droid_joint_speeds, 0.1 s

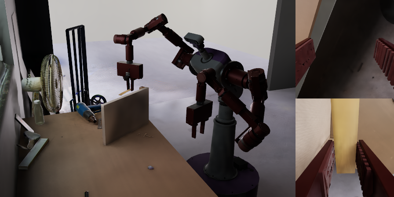R joints 76 98 -43 -48 147 86 7, 676 -111 242, 0 1 -100, 53 -85 -1, 20. L joints -21 49 -44 -112 -86 124 6, 522 397 129, 1 -1 -100, -94 -34 -1, 61. Base. Camera 1377 1551 832, -42 -84 -34, -90 44 0

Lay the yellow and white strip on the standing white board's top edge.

[0.24, 0.14, 0.07, 0.00, 0.04, 0.15, 0.58, 0.91, 0.00, 0.00, 0.00, 0.00, 0.00, 0.00, 0.00, 0.34, 0.000, 0.000, 0.00]
